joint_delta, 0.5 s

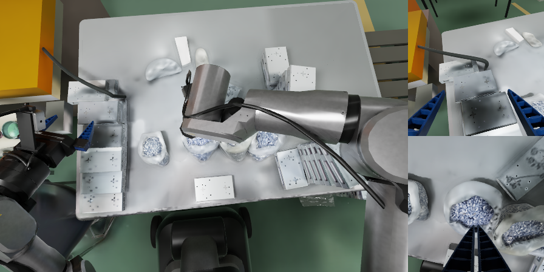R joints -101 -38 98 -86 85 -64 143, 398 -40 134, 6 2 -100, 32 -95 0, 4. L joints -7 19 29 -125 -135 -81 -68, 439 324 206, 78 -19 -59, -25 -97 -2, 101. Camera 267 -23 754, 18 -3 -98, -9 -100 1

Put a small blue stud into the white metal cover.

R492412506339586573398496
